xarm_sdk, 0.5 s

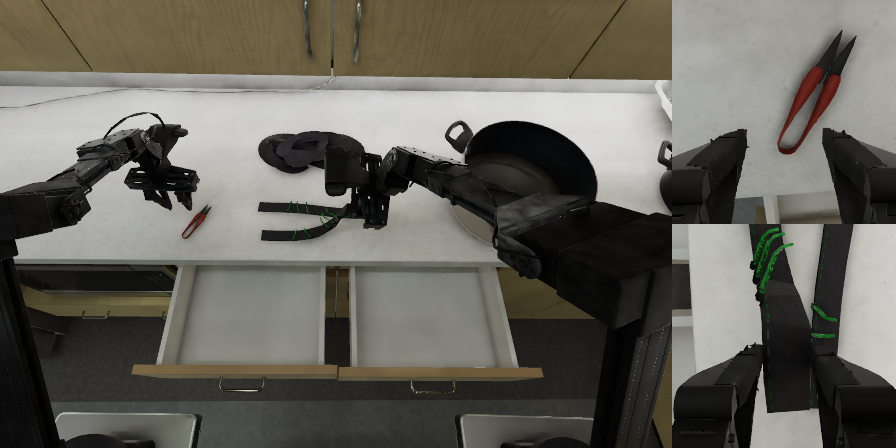R 470 -51 134, 13 33 -93, 99 2 15, 27. L 509 365 68, -4 -4 -100, -5 -100 4, 43. Camera 97 -4 766, 46 -1 -89, 1 -100 1
right.set_servo_cartesian([469.8, -51.0, 133.9, 171.1, -19.2, 93.9])
right.set_gripper_position(305)
left.set_servo_cartesian([508.8, 365.3, 67.6, 177.5, 2.2, -3.2])
left.set_gripper_position(489)

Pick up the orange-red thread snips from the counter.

right.set_servo_cartesian([465.8, -110.3, 67.8, 176.9, -16.3, 91.2])
right.set_gripper_position(165)
left.set_servo_cartesian([506.8, 351.4, 63.4, 178.6, 1.5, -16.2])
left.set_gripper_position(494)
